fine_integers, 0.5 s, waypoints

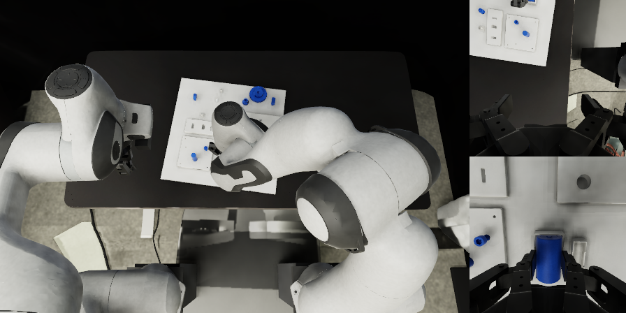R 403 23 45, 0 0 -100, -14 -99 0, 31. L 329 255 327, 0 -1 -100, -100 -2 0, 85. Camera 62 6 1108, 31 0 -95, 0 -100 0
40323,2279,4514,31321,-2259,-70,3065,32910,25461,32749,22369,-22031,104,8494

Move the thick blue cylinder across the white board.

40439,2316,4607,31320,-2298,-62,4171,32910,25461,32750,22369,-22032,104,8494
